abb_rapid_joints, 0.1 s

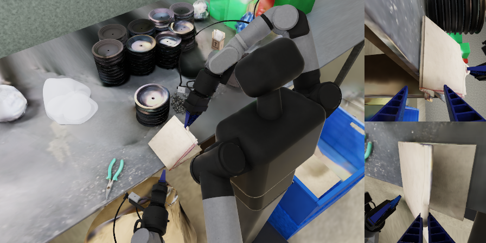R joints 38 -173 -63 -112 17 -26 132, 280 104 113, -1 56 -83, 2 -83 -56, 9. L joints 53 38 21 -114 148 60 123, 193 284 22, 76 -63 -15, 3 -19 98, 50. Camera -265 529 987, 51 -38 -78, -60 -80 0
T_ROB_R: MoveAbsJ [38.4,-173.3,-62.6,-112.3,17.3,-25.9,132.4], vmax, fine, tool0;
T_ROB_R: g_MoveTo 8.8;
T_ROB_L: MoveAbsJ [52.9,37.8,20.7,-114.0,148.4,60.4,122.9], vmax, fine, tool0;
T_ROB_L: g_MoveTo 50.0;

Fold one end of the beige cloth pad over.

T_ROB_R: MoveAbsJ [39.7,-173.8,-61.6,-112.8,17.9,-25.0,131.8], vmax, fine, tool0;
T_ROB_R: g_MoveTo 0.0;
T_ROB_L: MoveAbsJ [52.6,36.1,19.3,-113.1,148.9,61.2,123.7], vmax, fine, tool0;
T_ROB_L: g_MoveTo 50.4;
